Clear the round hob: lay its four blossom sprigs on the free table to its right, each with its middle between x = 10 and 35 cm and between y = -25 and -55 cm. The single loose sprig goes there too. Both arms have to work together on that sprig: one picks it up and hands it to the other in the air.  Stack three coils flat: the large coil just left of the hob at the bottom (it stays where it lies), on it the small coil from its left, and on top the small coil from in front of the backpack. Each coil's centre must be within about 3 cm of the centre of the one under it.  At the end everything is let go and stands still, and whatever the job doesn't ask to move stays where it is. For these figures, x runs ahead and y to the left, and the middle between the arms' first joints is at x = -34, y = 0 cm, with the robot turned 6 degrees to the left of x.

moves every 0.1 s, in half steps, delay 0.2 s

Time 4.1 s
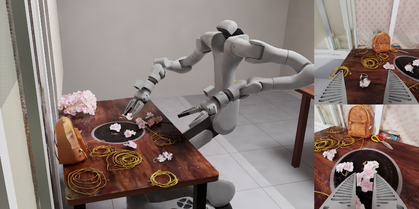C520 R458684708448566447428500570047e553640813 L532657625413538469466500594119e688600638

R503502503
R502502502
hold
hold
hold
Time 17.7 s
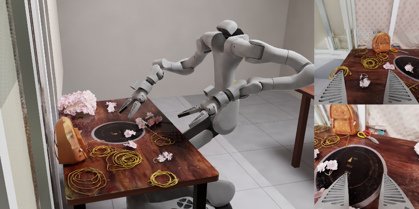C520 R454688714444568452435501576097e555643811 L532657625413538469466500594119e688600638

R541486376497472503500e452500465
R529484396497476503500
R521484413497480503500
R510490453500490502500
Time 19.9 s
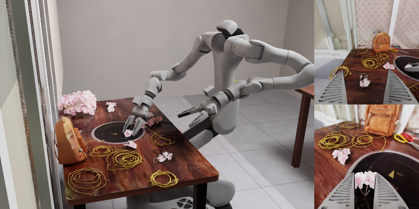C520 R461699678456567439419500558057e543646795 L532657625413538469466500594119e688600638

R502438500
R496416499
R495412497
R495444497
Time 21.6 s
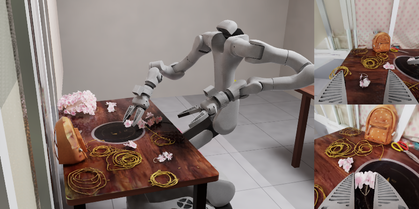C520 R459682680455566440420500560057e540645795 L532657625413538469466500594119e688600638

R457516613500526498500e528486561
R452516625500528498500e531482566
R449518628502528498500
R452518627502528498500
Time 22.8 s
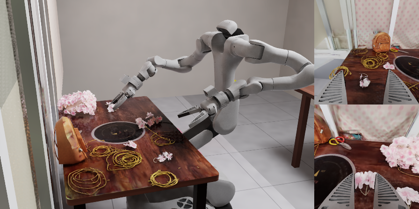C520 R427685748430566472463500593057e553640814 L532657625413538469466500594119e688600638

R504570511
R506546501
R506528501
R506516501500500498538
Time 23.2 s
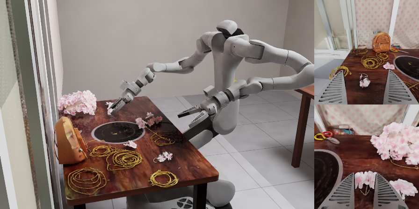C520 R425696752429566475466500594057e556641814 L532657625413538469466500594119e688600638

R506516499500500498538
R506514499500500498523
R506510499
R504508499
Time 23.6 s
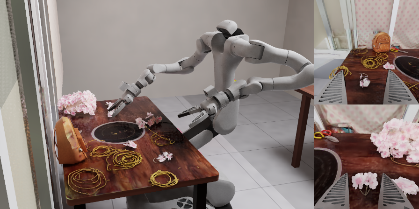C520 R426698753430566475467500594093e556641814 L532657625413538469466500594119e688600638

R504508499
R504506499
hold
R502504500
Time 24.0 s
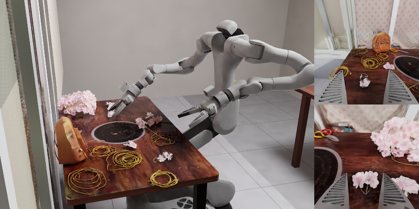C520 R426698752430567475467500594094e557641814 L532657625413538469466500594119e688600638

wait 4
R505464503
R511426505
R527418463500490502500
R546438420499478504500
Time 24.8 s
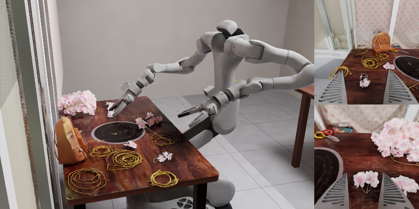C520 R427692753430567475467501594094e556641814 L532657625413538469466500594119e688600638

R551466386497472503500
R553490370497468503500
R548496363497468505500
R542486366494468509500
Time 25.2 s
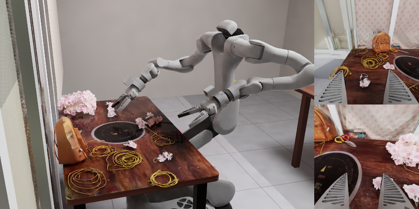C520 R438687732435566462451502587094e555640814 L532657625413538469466500594119e688600638

R540484363494468509500
R540486363494468507500
R539482361494468507500
R536482363492470507500
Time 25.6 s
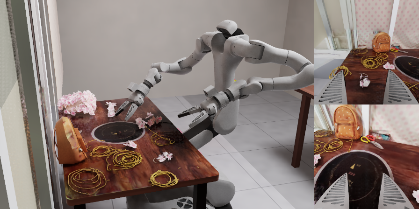C520 R449688705444562446432502573094e551642810 L532657625413538469466500594119e688600638

R536482363492470507500
R536482363492470508500
R537480361492468508500
R537482361494468507500
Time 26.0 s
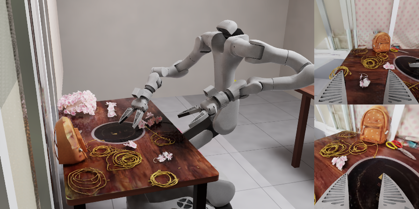C520 R460689678455559433417502556094e545644801 L532657625413538469466500594119e688600638

R528480381494474507500e466508431
R521478396494478507500e475508437
R513484441495488503500
R499484477
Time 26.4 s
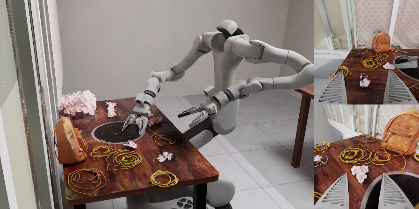C520 R468689655468556423408500539094e540646791 L532657625413538469466500594119e688600638

R490490498
R492490498
R492490498
R492490498
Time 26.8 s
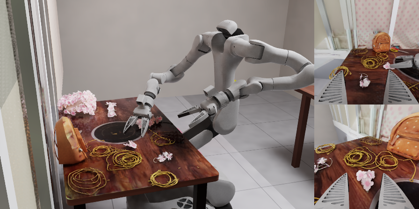C520 R469688652469555422407500537094e539647788 L532657625413538469466500594119e688600638

R494492499
R496496499
R498496500
hold
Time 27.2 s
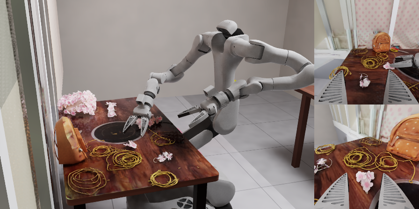C520 R468687652469554422407500537094e539646788 L532657625413538469466500594119e688600638

hold
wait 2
R490528479
R483554457
R491562457
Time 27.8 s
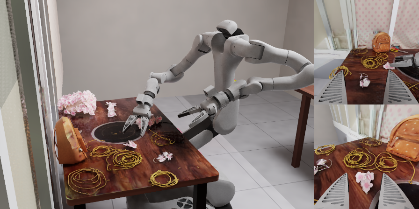C520 R466688651468554422407499538094e539647786 L532657625413538469466500594119e688600638

R493552468
R500536484
R504520493
R505508497500500500460
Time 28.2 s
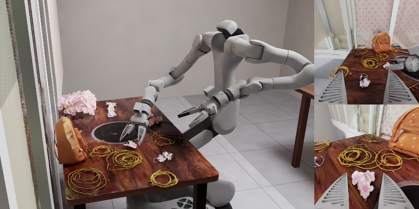C520 R464699645468554422408500538094e539648780 L532657625413538469466500594119e688600638

R507508497500500500460
R506506499500498500460
R506508499500498498460
R508510500502500498460
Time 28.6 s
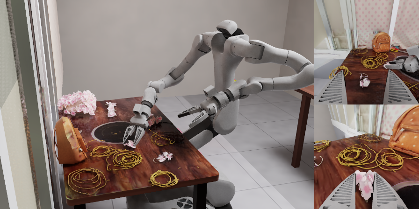C520 R464699644468554422408500538050e539648780 L532657625413538469466500594119e688600638

R506506499502500500460
R506474499
R504442501
R496416501
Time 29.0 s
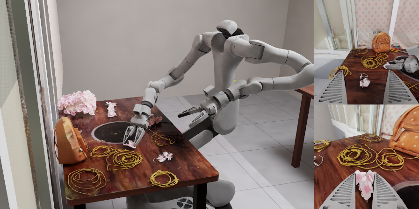C520 R466699644469555422407500537050e538648780 L532657625413538469466500594119e688600638

R493414503
R493448503
R493480503
R495496503
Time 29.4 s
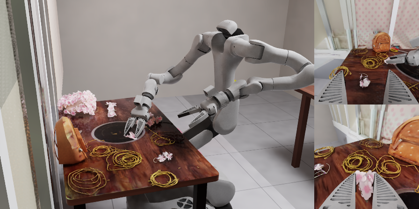C520 R466684644469554422407500537050e536646780 L532657625413538469466500594119e688600638

R496496501
R496496501
R496496501
R496496501
R496496501
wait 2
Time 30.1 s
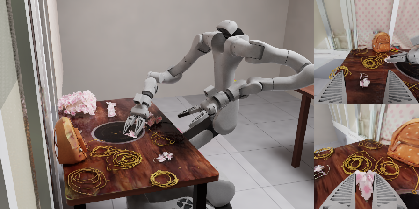C520 R465684644468554422407500538050e535646780 L532657625413538469466500594119e688600638

hold
hold
R496500536500508500506
R491500570500514500500
R495516609501522496500
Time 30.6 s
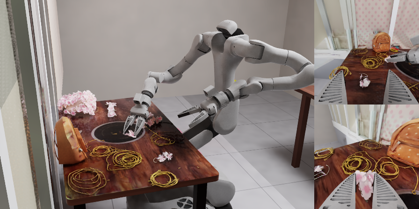C520 R463682646466553423408499540050e537646783 L532657625413538469466500594119e688600638

R496520632501526496500
R500526641503528497500
R504528640503528497500
R503524638503528497500
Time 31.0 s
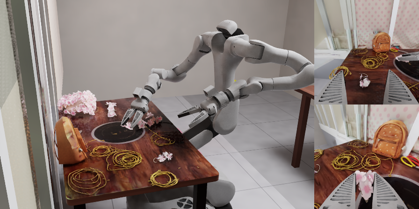C520 R459681670453553430417500556050e546647795 L532657625413538469466500594119e688600638

R502522640501526496500
R503522638501526496500e587492560
R503526638503528497500e589492550
R505528634501528494500
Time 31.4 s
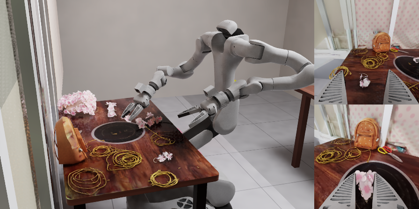C520 R455681698439553440430500571050e560646809 L532657625413538469466500594119e688600638

R505522634499528494500
R503520636501528496500
R503522634501528496500
R502522633499528496500
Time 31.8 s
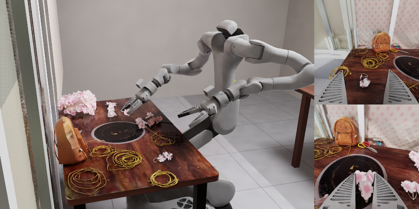C520 R452682726429553454446500584050e575643817 L532657625413538469466500594119e688600638

R499520635499528496500
R499518635499530496500
R497516635499530496500
R495516636499530496500
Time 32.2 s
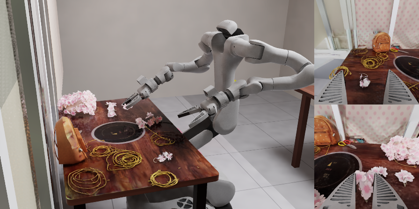C520 R449682753421554469464500593050e587640821 L532657625413538469466500594119e688600638

R492516638501530496500
R496544614500524498500
R499570588498518498500
R505578544498510498500
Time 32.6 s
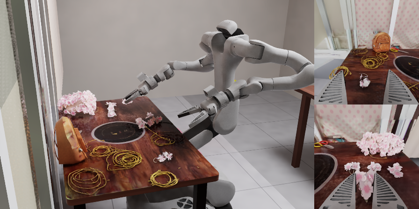C520 R446685779417554485483500598050e594639820 L532657625413538469466500594119e688600638

R505568513
R504542499
R500518498
R501510496500500500538
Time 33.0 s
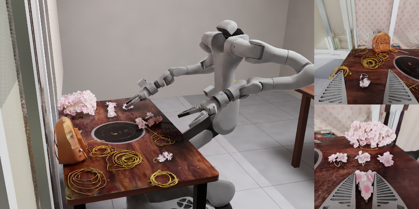C520 R447697786417555489487501599050e598640818 L532657625413538469466500594119e688600638

R501508494500500500538
R501504496500498500523
R500504498
hold
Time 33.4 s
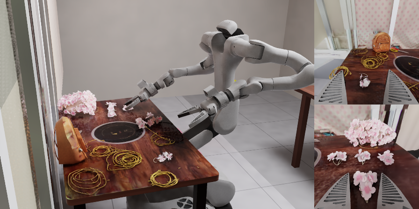C520 R447698785418555489487501599086e598640818 L532657625413538469466500594119e688600638

hold
hold
hold
hold
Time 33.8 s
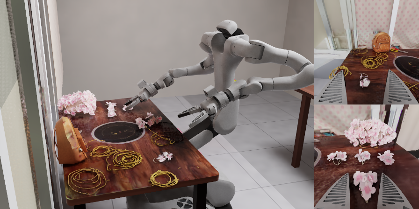C520 R447698785417555488487501599086e598640818 L532657625413538469466500594119e686603637

R508470500 L483534492504500491489
R515438499 L469568483506498481489
R519422471500492500500 L449596472508500473479
R524428438500480498500 L435608469511500470485
R519452404502470498500 L436592466506500473482
R514478380502462498500 L441572469502500480491
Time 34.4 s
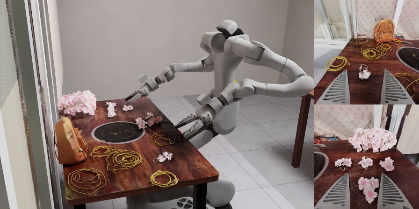C520 R449684779418555483481502598086e596638821 L526678622423557472464498593090e676616631

R511490367503458497495 L464534478502500490495
R504484370502458498495 L482506488
R504482370502460500493 L497498495
R503482372502460500500
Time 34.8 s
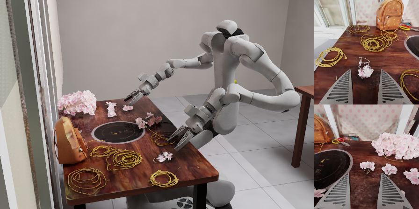C520 R452681754427556462455501589081e587635825 L519687618428564473464499593079e662628625

R501482392502466500500
R496480413502472500500
R494486452500486500500
R493490486
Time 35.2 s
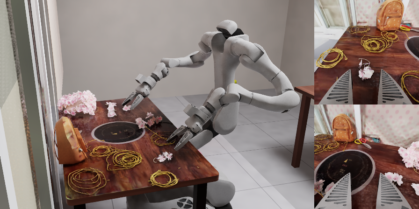C520 R454679732438557446435500576077e574633827 L519687618428564473464499593079e662628625

hold
hold
hold
L477526493
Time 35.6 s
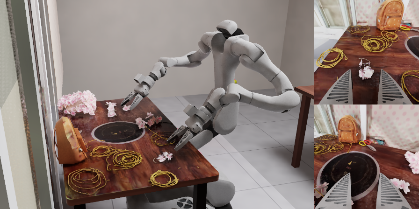C520 R453678730439557445434500575077e570633827 L519687618428564473464499593079e660629624

L452552483
L452552477
L463542480
L482526490
L489510494
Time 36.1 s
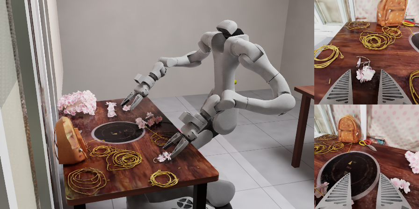C520 R453678730439557445433500575077e570633827 L512699616429565474465499594079e656632623

L495500497498500502460
L495496497498500502460
L495494497500500502460
L495494497500500502460
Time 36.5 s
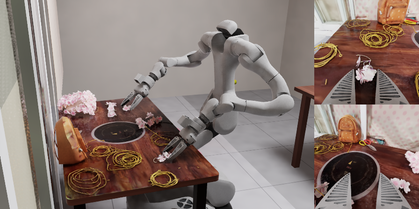C520 R453678730439557445434500575077e570633827 L512701615429565473465500594044e654632622

L497494497500500502460
L496496499500500502460
L496464499
L498434500
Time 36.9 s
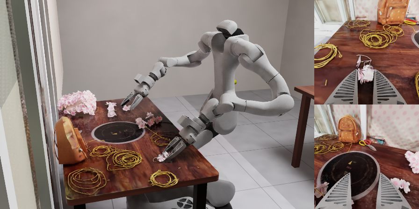C520 R453678730439557445434500575077e570633827 L511700615429565473465500594044e654632622

L500420502
L499422504
L499452504
L497482503
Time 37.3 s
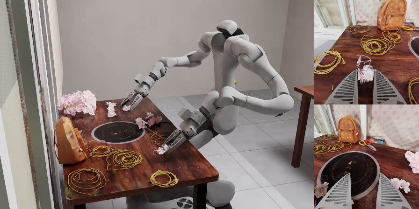C520 R453678730439557445434500575077e570633827 L511686615429565473465500593044e654632622

hold
hold
hold
hold
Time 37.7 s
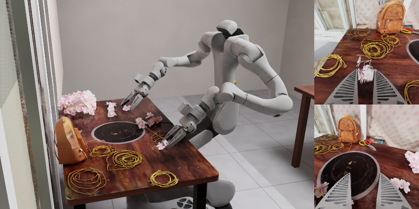C520 R453678730439557445434500575077e570632827 L511684615428564473465500594044e653631620

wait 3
R505496479506484511500 L481498522491518504490
R509492459509468523500 L462494545480536508490
R516490438514450532500 L445492566471554510490
R520492427516440538500 L434490576465566511490
R521488423518438541500 L431490581461570512490
R515480421517438543500 L429488581460570514490
